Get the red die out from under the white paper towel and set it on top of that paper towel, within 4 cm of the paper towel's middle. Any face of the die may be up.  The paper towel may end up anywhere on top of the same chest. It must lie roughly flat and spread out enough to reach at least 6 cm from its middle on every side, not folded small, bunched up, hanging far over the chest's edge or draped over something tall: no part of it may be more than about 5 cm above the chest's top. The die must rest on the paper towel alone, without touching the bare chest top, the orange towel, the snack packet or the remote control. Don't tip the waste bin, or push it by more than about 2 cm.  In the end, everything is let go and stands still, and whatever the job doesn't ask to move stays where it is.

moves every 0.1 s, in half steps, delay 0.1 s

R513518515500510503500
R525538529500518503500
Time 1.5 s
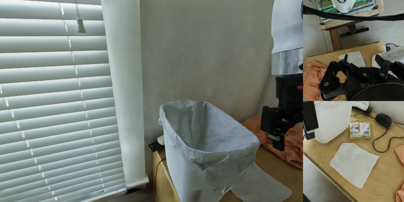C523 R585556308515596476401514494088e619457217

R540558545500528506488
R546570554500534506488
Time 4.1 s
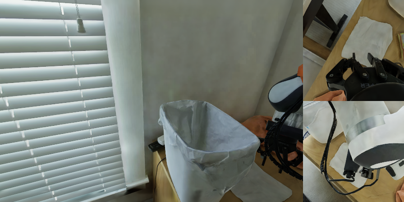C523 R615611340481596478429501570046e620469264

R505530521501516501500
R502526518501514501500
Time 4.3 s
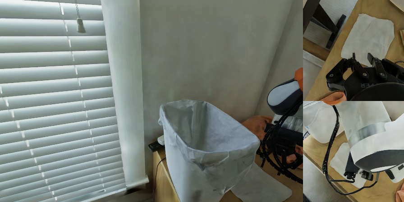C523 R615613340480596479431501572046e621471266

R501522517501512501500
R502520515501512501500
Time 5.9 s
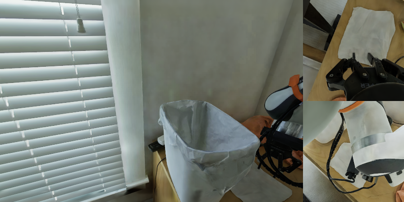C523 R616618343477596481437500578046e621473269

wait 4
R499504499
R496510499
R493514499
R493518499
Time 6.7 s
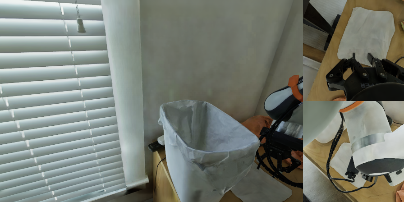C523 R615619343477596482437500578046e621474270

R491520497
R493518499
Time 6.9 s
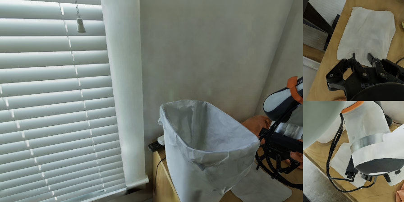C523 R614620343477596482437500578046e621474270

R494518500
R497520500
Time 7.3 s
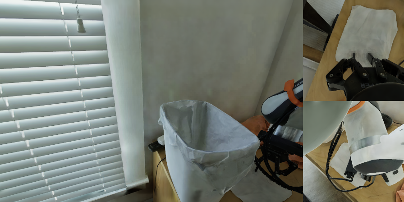C523 R614623342477596482438500578046e621475272

R499520501
R499520501
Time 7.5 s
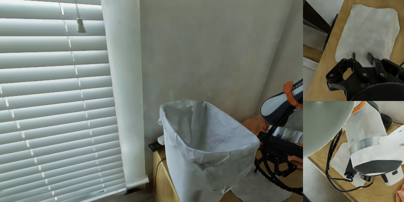C523 R614624342477596482438500578046e620476273

R501520501
R501522501
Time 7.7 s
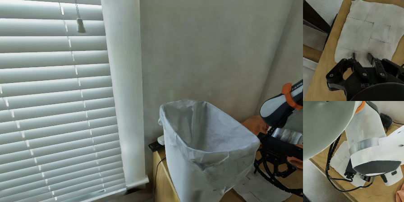C523 R614624342477596482438500579046e620476273

R500500500500500500500
hold
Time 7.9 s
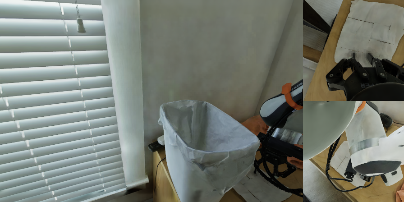C523 R614624343477596482438500579046e620476273

hold
hold
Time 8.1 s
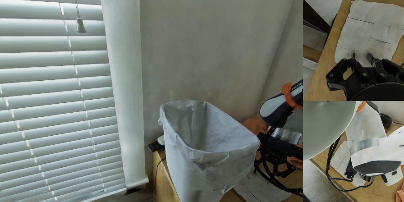C523 R614624343477596482439500579046e621476273

R501508499
R504516498
R521516504
R537516507
R561516511
R580516514
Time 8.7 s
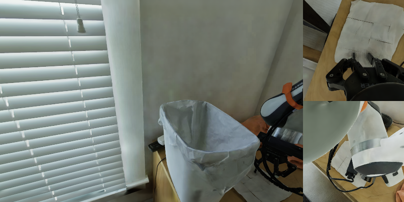C523 R616624344476596483440500580046e622477273

R597516516
R601516515497494500500
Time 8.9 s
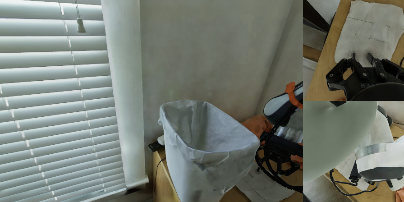C523 R622624346476596484441499580046e623477274

R578518507496494499500
R571518506496492499500
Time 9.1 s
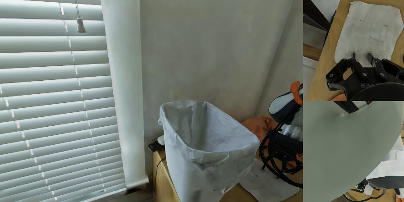C523 R628624347475596485441498581046e625478275

R564518505496492499500
R562518504494490497500
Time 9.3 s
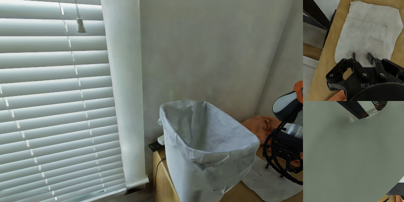C523 R632624348475596485441498581046e627479275

R562518501494492497500
R557518498494492497500
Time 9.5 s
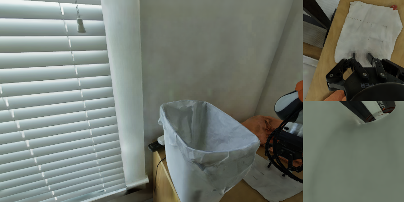C523 R635624349475596485441498581046e628480276

R549518497494490497500
R544518494494490497500
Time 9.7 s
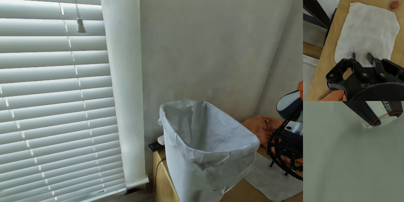C523 R638624350475596485442498581046e629480277

R539518493494490497500
R537518493494490497500
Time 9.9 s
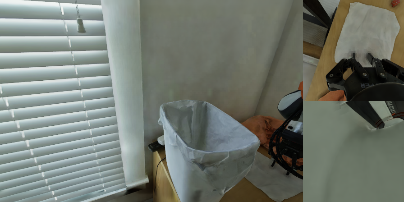C523 R639624350475596485441498581046e630481277

R539518493496492496500
R539518493496492496500
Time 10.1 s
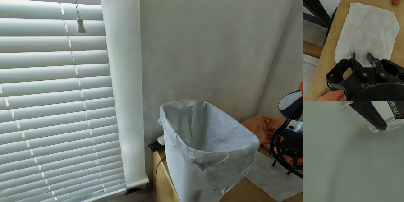C523 R640624351475595485441497581046e630481277

R534518490496492496500
R529518489494490497500
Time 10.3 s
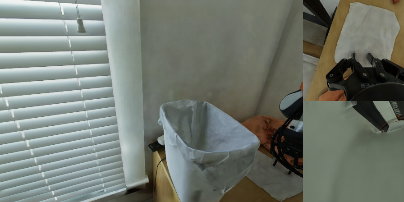C523 R642624351475596485442497581046e630481277

R522518488494490497500
R521518487494490497500
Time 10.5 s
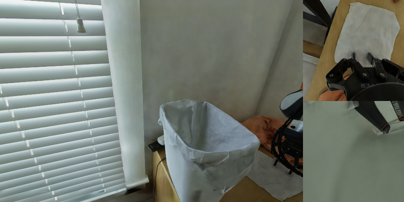C523 R642624351475596485441497581046e631481278

R521516487494490497500
R521516487496492496500
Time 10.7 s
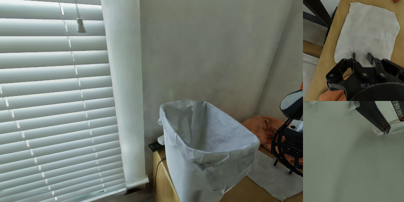C523 R642624351475595485441497581046e631481278

R521516487496492496500
R521516487496492496500
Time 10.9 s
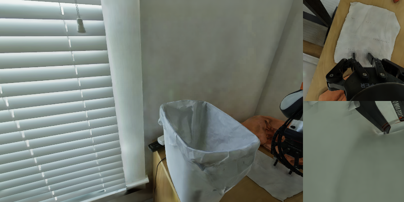C523 R642624351475595485441497581046e631481278

R510492493496492496500
R497468497496492496500
R481442496494492497500
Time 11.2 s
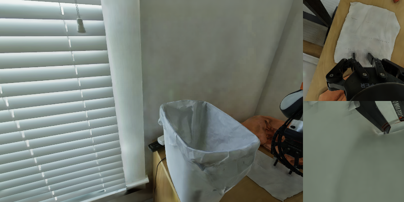C523 R642624352475596485441497581046e630481278

R467416491494492497500
R443420485493492496500
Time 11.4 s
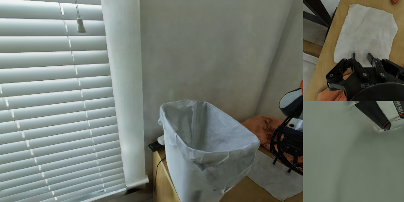C523 R639620353474595484440497580046e629480276

R426434477493492496500
R418456470494494495500
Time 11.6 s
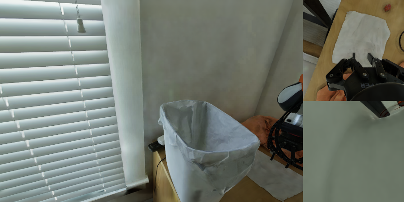C523 R633615354475595483439498579046e627478274

R412476465493494496500
R411486461493494496500
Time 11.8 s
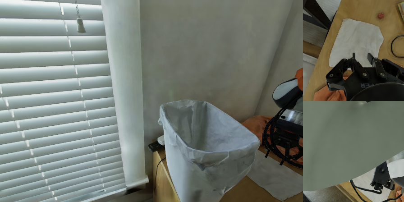C523 R626614353475595482438499579046e625477273

R417488463494494495500
R417488466496494496500
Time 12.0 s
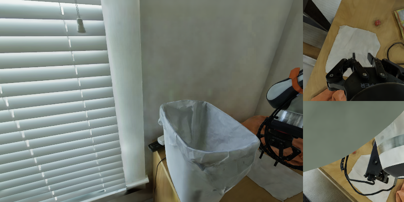C523 R620615352475595480437500578046e623476273

R417486469497494494500
R420486472498496496500
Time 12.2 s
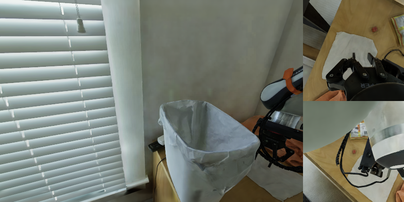C523 R613615351475594479437501577046e621476273

R421488473500496494500
R428488474
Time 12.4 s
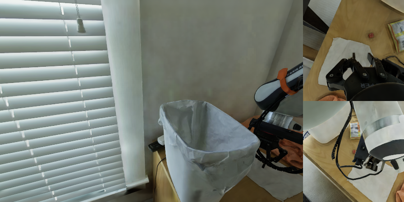C523 R606615350475594478436501577046e619476273

R438488475498496496500
R451488476
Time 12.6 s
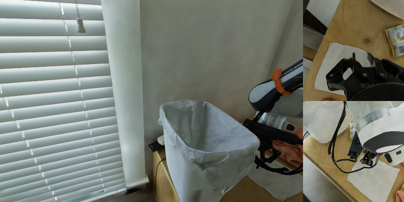C523 R600615349476594477435502576046e617476272

R465488479
R474488481
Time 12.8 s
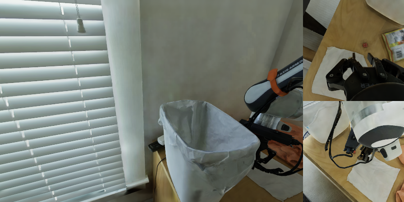C523 R596615348476594477435502576046e616476272

R480488484
R482488484
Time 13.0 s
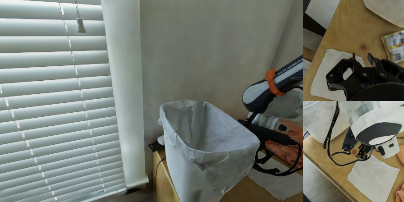C523 R595615348476594476435502576046e616476272

R482488484
R484488485
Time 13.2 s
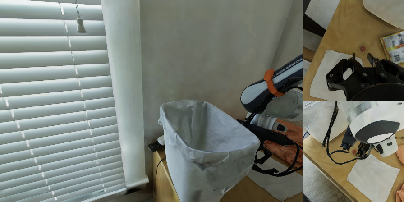C523 R593615348476594476435502576046e615476272

R482488484
R487490485
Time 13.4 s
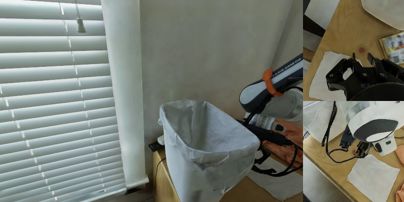C523 R592615348476594476435503576046e615476272

R491490486
R497490486
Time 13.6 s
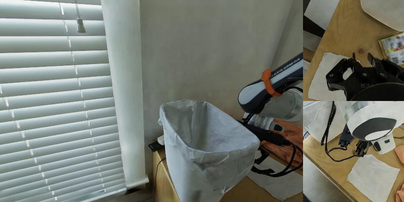C523 R591615348476594476435503576046e614476272

R500490486
R502490486
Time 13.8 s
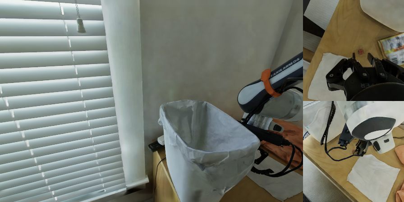C523 R590615348476594476435503576046e614476272

R502490486
R502490486
R501490487
R502490489
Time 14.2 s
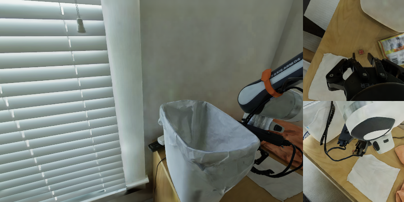C523 R590614347477594477435503576046e614475271

R504492493
R506496497
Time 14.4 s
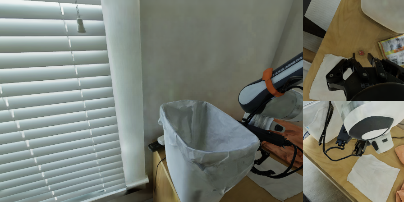C523 R590613346477594477435502576046e614474270

R506500500
R506504503
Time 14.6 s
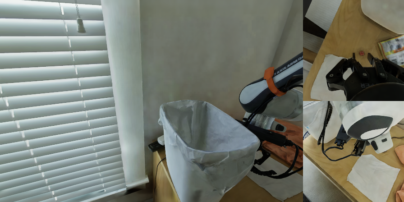C523 R590613346477595477435502576046e614474270

R504504504
R503504503
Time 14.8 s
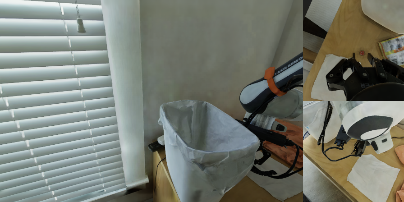C523 R591613346477595477435502576046e614474269

R502504504
R500504503
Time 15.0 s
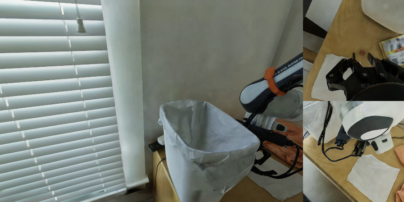C523 R591613346477595477435503576046e614474269

R500504503
R500504503
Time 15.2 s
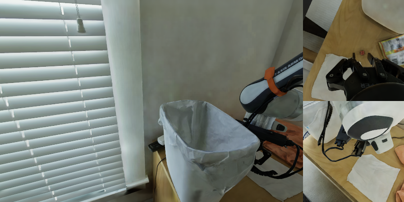C523 R591613346477595477435503576046e614474270

R500504503
R500504503
R500504503
R500504503
R500502503
R499502504
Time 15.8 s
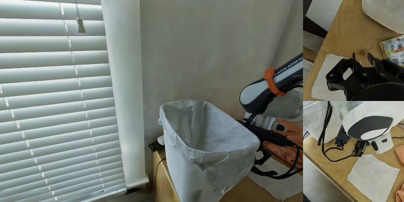C523 R591613346478595477435503576046e614474270

R499500504
R499500504
hold
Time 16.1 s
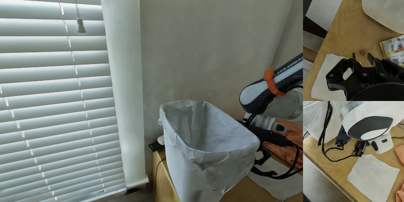C523 R591613346478595477435503576046e614474270

hold
hold
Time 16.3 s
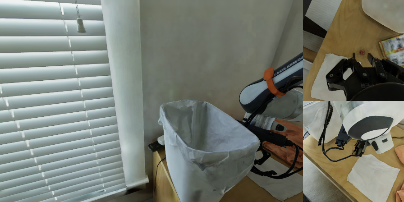C523 R591613346477595477435503576046e614474270

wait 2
R492510500497488503500
R482522502496476507500
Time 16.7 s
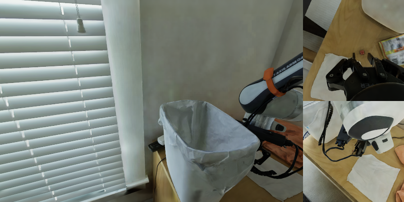C523 R591613346478595477434503575046e614475270

R482520502496478507500
R480526501495474509500
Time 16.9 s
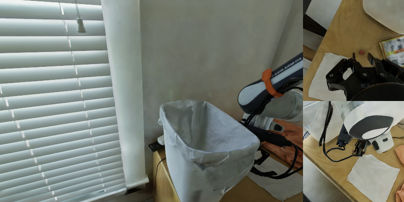C523 R590615347478594476430502572046e613476272

R484526499493474510500
R486526498493472510500
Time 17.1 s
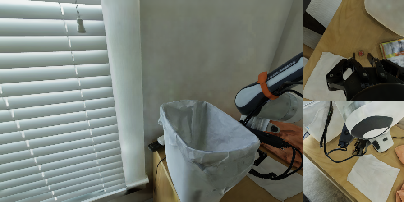C523 R589617347479594474427502568046e613478274

R487520499493476510500
R490518499495480509500
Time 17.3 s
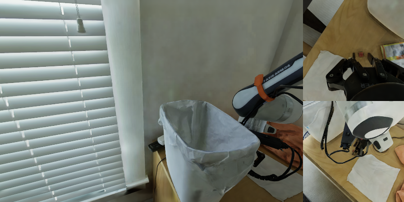C523 R588619347479593471423502564046e613479276

R493516499495484509500
R496514496497486509500
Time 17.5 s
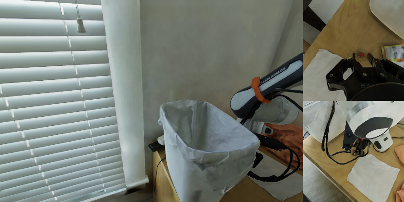C523 R588621347479593470421502561046e613481277

R496510496497488509500
R497506494496490507500
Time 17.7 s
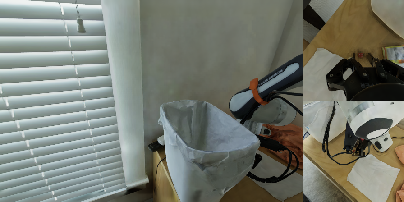C523 R588623347479593469419501559046e613482278

R497502497497494506500
R497500497497494506500
